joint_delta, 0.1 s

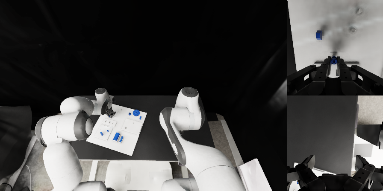R joints 0 -41 -1 -152 0 112 46, 334 -258 313, 0 0 -100, -100 3 0, 85. L joints 7 28 -8 -119 8 147 -33, 585 226 50, 0 0 -100, -33 -94 0, 12. Camera -62 -61 1132, 62 0 -79, -3 -100 -2

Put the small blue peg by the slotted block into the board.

L500504500502499502501488
